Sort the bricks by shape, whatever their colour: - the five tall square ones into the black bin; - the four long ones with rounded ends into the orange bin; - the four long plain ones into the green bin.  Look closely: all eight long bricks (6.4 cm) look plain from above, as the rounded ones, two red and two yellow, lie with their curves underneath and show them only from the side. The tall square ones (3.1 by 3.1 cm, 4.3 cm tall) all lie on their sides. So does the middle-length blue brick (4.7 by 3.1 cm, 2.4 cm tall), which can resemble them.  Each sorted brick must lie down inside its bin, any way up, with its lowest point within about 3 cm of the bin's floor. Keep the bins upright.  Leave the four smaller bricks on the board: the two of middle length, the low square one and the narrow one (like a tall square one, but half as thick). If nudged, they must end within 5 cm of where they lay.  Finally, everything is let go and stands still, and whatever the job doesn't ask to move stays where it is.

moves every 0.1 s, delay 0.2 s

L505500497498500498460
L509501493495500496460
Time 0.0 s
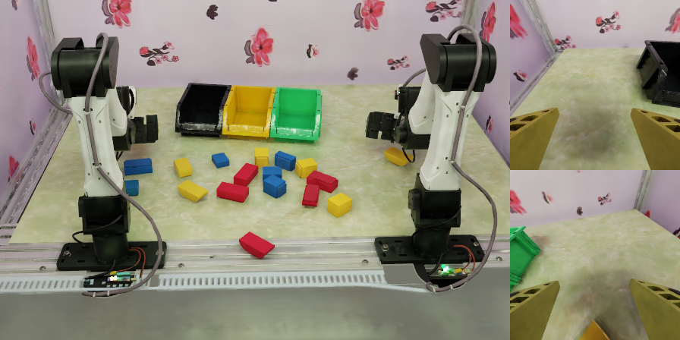C533 R585670559504544590599509491093 L422667557490540591600504509093

L521500482488499489479
L532497472482498483500
L545497455472492475500
L552503443462486470500
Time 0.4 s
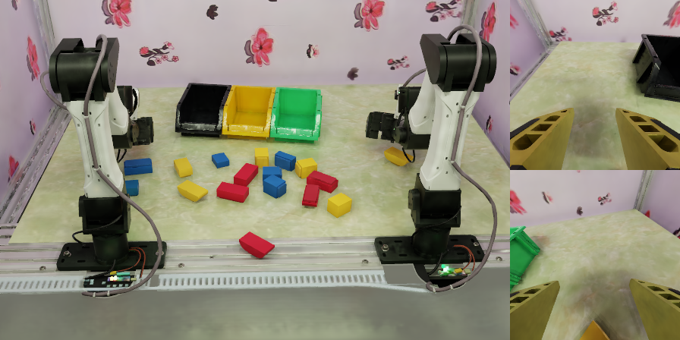C533 R585670559504544590599509491093 L431666552498551586600494506053

L557507440457480470500
L557511438453475472500
L555510440452470480500
L553505443453465486500
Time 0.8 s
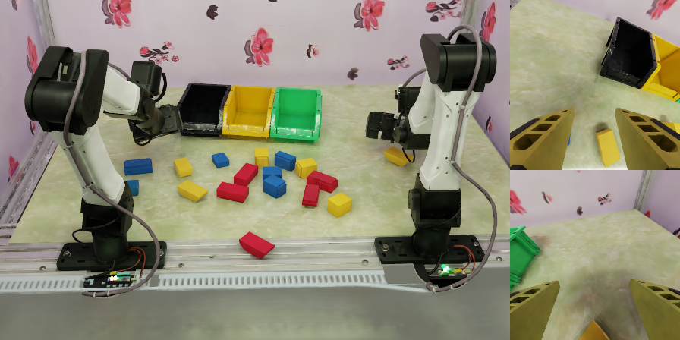C533 R585670559504544590599509491093 L452663541511572568594470517053

L553503445457463496500
L552500446460461504500
L553500449467464511500
L553499452473467516500
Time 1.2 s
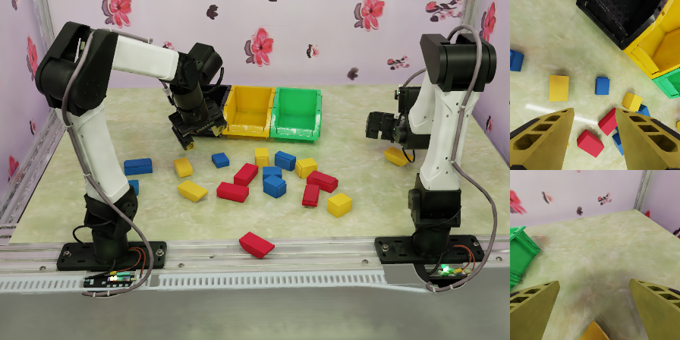C533 R585670559504544590599509491093 L482662527510595531580474554053

L551503456481474518500
L548505461487480518500
L533511468492488516500
L521514474495494515500
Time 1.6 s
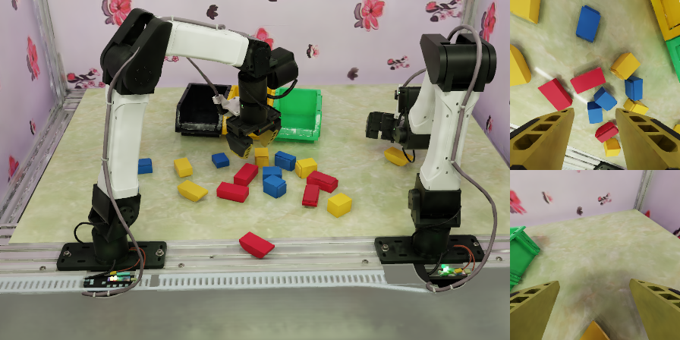C533 R585670559504544590599509491093 L505664517499599515572490569053

L505510485498496511500
L499504496500497507500
L492499501501497506500
L491497502501498506500
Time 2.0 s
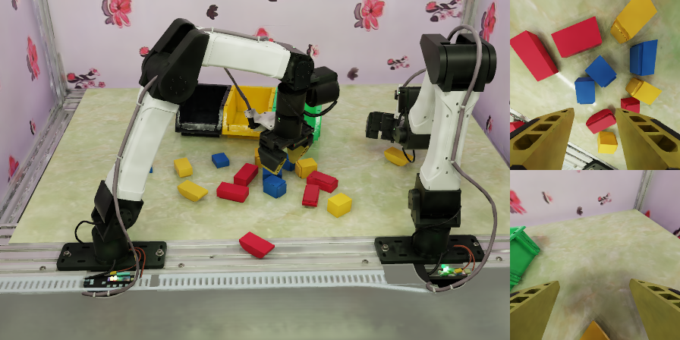C533 R585670559504544590599509491093 L515668511494599511570496572053

L491497502501499506500
L490498501501499506500
L490498501501499507500
L489498501501499507500
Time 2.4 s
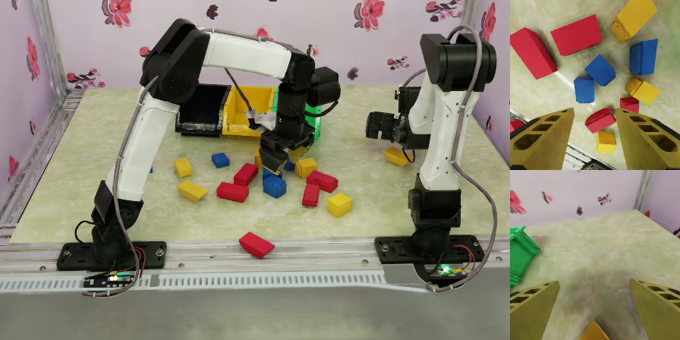C533 R585670559504544590599509491093 L515668511495599511569496572053

L490499500500499506500
L490501498499499506500
L492501497499500504500
L495501498
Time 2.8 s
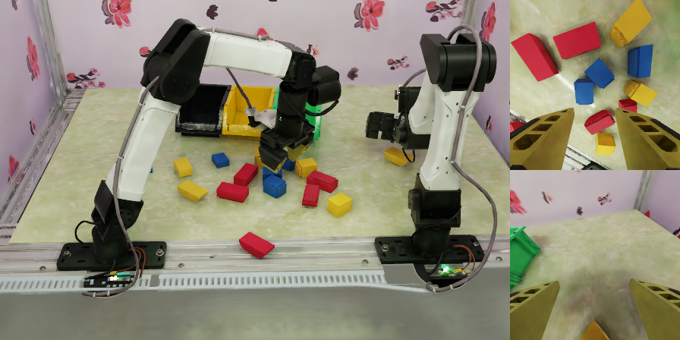C533 R585670559504544590599509491093 L514667512491599513569497573053

L498500499
hold
hold
hold
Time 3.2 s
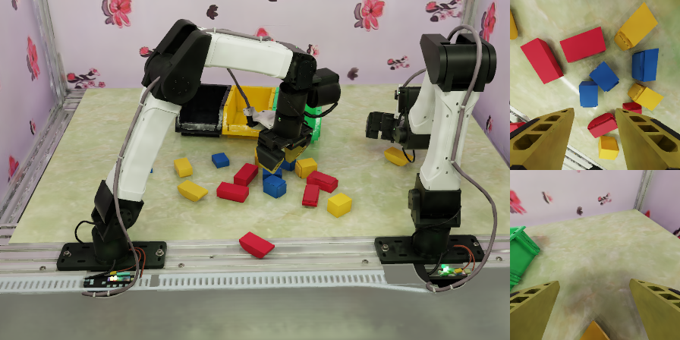C533 R585670559504544590599509491093 L513667512489599512569499573053

L496506496499500501500
L493511493498500502500
L494524489498499502500
L499533488499498500500
L507532492500499497500
L514528498502499494500
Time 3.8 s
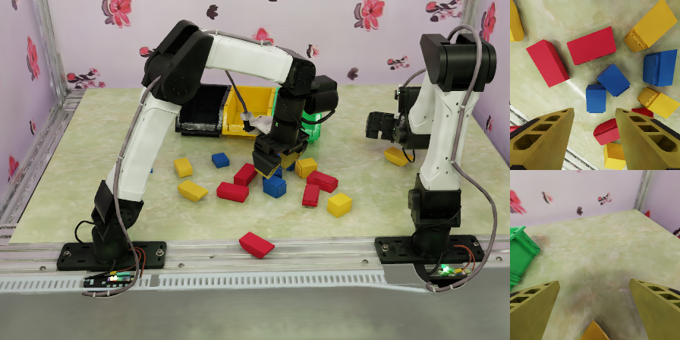C533 R585670559504544590599509491093 L509673509484598509568504573053

L514520502502499494500
L510517502501500496500
L508512500
L506509499
